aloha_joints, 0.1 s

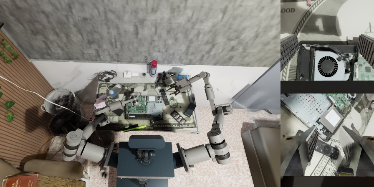R joints -51 64 91 -71 82 99 -113, 550 -222 164, -2 65 -76, 72 54 44, 33. L joints 25 101 -42 -66 -19 91 -70, 590 111 50, 51 7 -86, 4 -100 -6, 81. Camera -162 29 1341, 51 0 -86, 2 -100 1
[0.443, 1.771, -0.732, -1.147, -0.337, 1.596, -1.223, 1.00, -0.886, 1.117, 1.583, -1.241, 1.426, 1.727, -1.969, 0.41]

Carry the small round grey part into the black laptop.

[0.383, 1.808, -0.544, -1.004, -0.317, 1.406, -1.348, 1.00, -0.886, 1.117, 1.583, -1.241, 1.426, 1.727, -1.969, 0.44]
